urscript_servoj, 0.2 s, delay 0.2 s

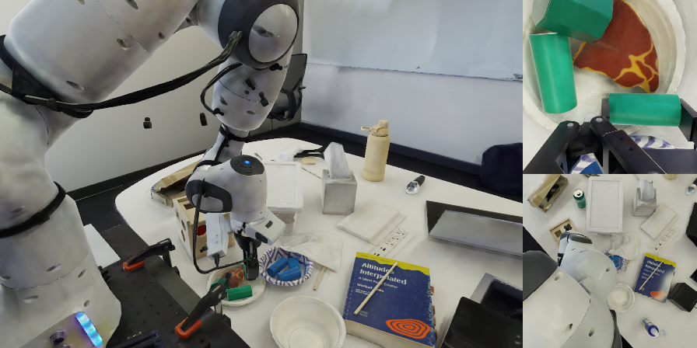R joints -29 53 31 -141 48 201 -22, 401 21 28, 10 15 -98, 57 80 18, 62. Camera -21 -459 622, 63 64 -44, 70 -71 -2
servoj([-0.5033, 0.9227, 0.5443, -2.4576, 0.8376, 3.5136, -0.3888])
rq_move(75)

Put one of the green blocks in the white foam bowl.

servoj([-0.1979, 0.5025, 0.1939, -2.6086, 0.9596, 3.1784, -0.4020])
rq_move(192)
